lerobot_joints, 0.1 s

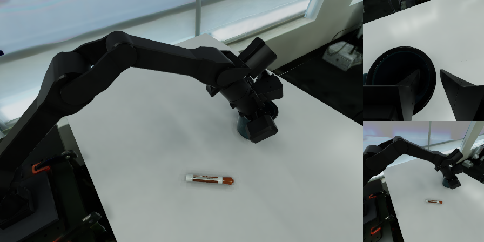R joints -11 143 117 -26 12 15, 605 -151 86, 55 -32 -77, -50 -87 1, 35. Camera 223 -351 512, 35 57 -74, 83 -56 -3
{"j1.pos": -10.6, "j2.pos": 143.0, "j3.pos": 117.2, "j4.pos": -26.1, "j5.pos": 12.5, "j6.pos": 14.8, "grip.pos": 41}

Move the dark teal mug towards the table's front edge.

{"j1.pos": -10.9, "j2.pos": 145.1, "j3.pos": 119.7, "j4.pos": -26.5, "j5.pos": 12.3, "j6.pos": 14.9, "grip.pos": 32}
